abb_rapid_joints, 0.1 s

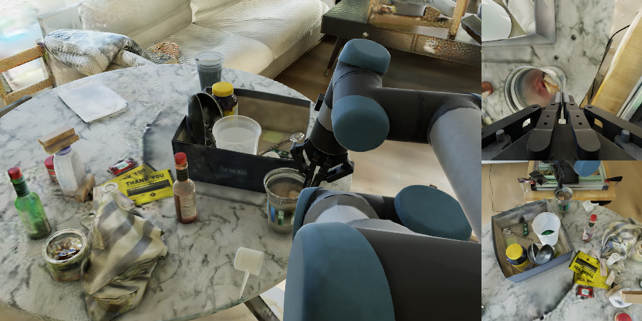R joints -242 -142 153 -102 -78 7, 236 -52 137, 19 7 -98, -91 -36 -20, 4. Camera -57 548 715, 49 -61 -62, -79 -62 0
MoveAbsJ [-241.9,-141.8,152.6,-102.3,-78.5,6.6], vmax, fine, tool0;
g_MoveTo 3.8;

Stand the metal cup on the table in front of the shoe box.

MoveAbsJ [-241.8,-141.6,152.9,-102.7,-78.4,6.6], vmax, fine, tool0;
g_MoveTo 3.4;
